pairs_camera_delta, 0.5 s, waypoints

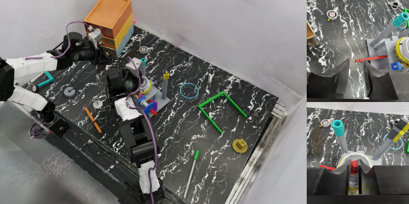R -56 -106 1150, 51 -55 66, 85 44 -30, 14. L -211 -202 1218, 81 -17 57, 56 52 -64, 30. Camera 1105, 1 -53 -85

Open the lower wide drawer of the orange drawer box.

R: position x=+4 y=+1 z=+0 rotation rx=+1.6 ry=+1.3 rz=+3.9 grip=+36 | L: position x=+0 y=+0 z=+0 grip=+1
